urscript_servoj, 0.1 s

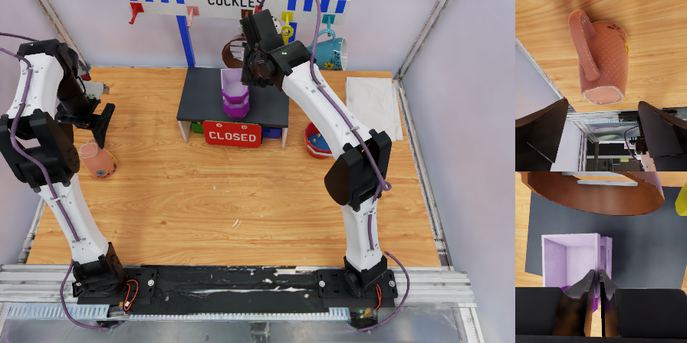R joints 32 122 127 -49 9 29, 478 -24 235, 69 24 -68, 8 -96 -26, 6. L joints 14 126 120 -89 -3 23, 353 417 126, -12 2 -99, -15 -99 0, 84. Camera -112 -39 855, 46 -1 -89, 0 -100 2
servoj([0.5514, 2.1212, 2.2232, -0.8563, 0.1632, 0.5029]) # right
rq_move(238) # right
servoj([0.2460, 2.1963, 2.0896, -1.5576, -0.0451, 0.3940]) # left
rq_move(2) # left

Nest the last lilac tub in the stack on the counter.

servoj([0.5557, 2.0882, 2.1102, -0.7575, 0.1835, 0.5188]) # right
rq_move(255) # right
rq_move(0) # left
